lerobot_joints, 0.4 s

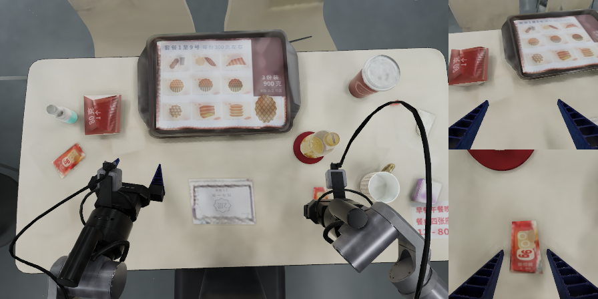R joints -5 -50 31 -122 -32 81 -46, 234 -260 13, 18 1 -98, 2 -100 0, 65. L joints 26 10 -5 -133 14 46 95, 335 214 106, 79 -13 -60, -13 -99 5, 103. Camera 299 2 860, 10 0 -100, 0 -100 0
{"right_j1.pos": -4.5, "right_j2.pos": -50.0, "right_j3.pos": 30.7, "right_j4.pos": -122.3, "right_j5.pos": -31.8, "right_j6.pos": 81.1, "right_j7.pos": -46.2, "right_grip.pos": 63, "left_j1.pos": 26.3, "left_j2.pos": 9.8, "left_j3.pos": -5.5, "left_j4.pos": -132.7, "left_j5.pos": 14.2, "left_j6.pos": 46.4, "left_j7.pos": 94.8, "left_grip.pos": 100}

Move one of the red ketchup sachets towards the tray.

{"right_j1.pos": -4.6, "right_j2.pos": -50.0, "right_j3.pos": 30.7, "right_j4.pos": -122.2, "right_j5.pos": -32.1, "right_j6.pos": 81.2, "right_j7.pos": -46.2, "right_grip.pos": 61, "left_j1.pos": 26.3, "left_j2.pos": 9.8, "left_j3.pos": -5.5, "left_j4.pos": -132.7, "left_j5.pos": 14.2, "left_j6.pos": 46.4, "left_j7.pos": 94.8, "left_grip.pos": 100}
